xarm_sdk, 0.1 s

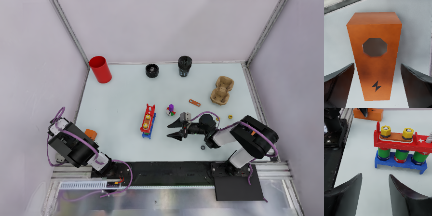R 175 6 128, 6 100 -5, 100 -6 0, 47. L 136 476 36, -17 6 -98, 30 95 1, 78. Camera -183 30 969, 51 1 -86, 0 -100 -2
right.set_servo_cartesian([174.5, 5.8, 127.7, 178.9, -86.9, 87.7])
right.set_gripper_position(450)
left.set_servo_cartesian([136.3, 475.8, 35.5, 179.5, -10.2, 162.7])
left.set_gripper_position(756)

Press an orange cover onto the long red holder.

right.set_servo_cartesian([174.5, 5.8, 127.6, 178.7, -86.9, 88.0])
right.set_gripper_position(446)
left.set_servo_cartesian([137.3, 474.2, 32.3, 180.2, -10.6, 162.1])
left.set_gripper_position(766)
